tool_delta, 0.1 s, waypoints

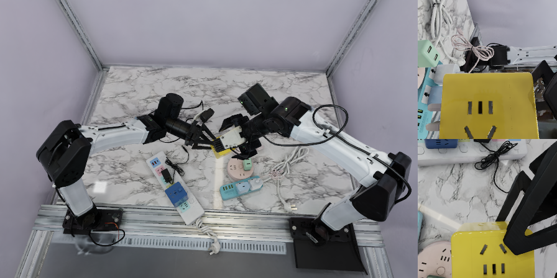R 58 652 331, -55 83 4, -41 -31 86, 87. L 8 683 345, 90 22 -36, 16 -97 -20, 58. Camera 872, -1 88 47, 100 1 0

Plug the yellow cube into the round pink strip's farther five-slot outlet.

R499503522505499501499 L500498500500500500459
